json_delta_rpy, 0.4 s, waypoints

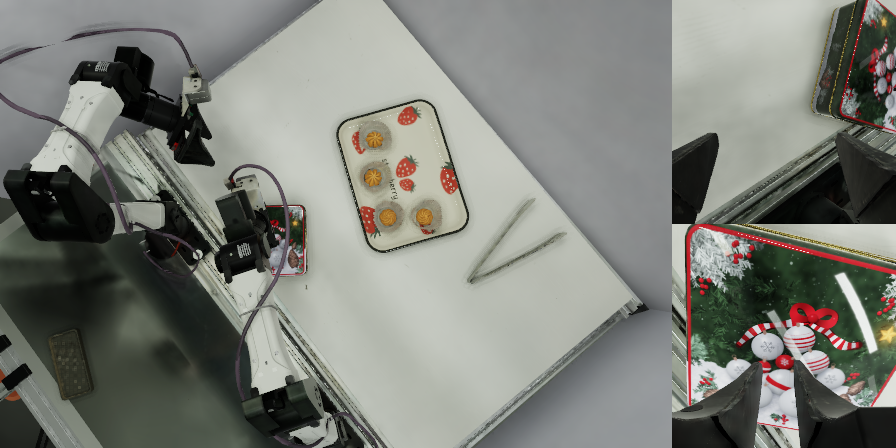R 160 141 90, 10 32 -94, 91 -40 -4, 23. L 197 366 136, 48 -58 -65, -29 -81 51, 82. Camera 268 -4 957, 5 7 -100, 78 -63 0

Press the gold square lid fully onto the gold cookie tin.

{"right": {"position": {"x": -20.8, "y": -46.4, "z": 68.1}, "rotation": {"roll": -1.6, "pitch": -1.2, "yaw": -0.5}, "grip": 0.99}, "left": {"position": {"x": 0.3, "y": -0.2, "z": 0.3}, "rotation": {"roll": -0.2, "pitch": -0.2, "yaw": 0.0}}}
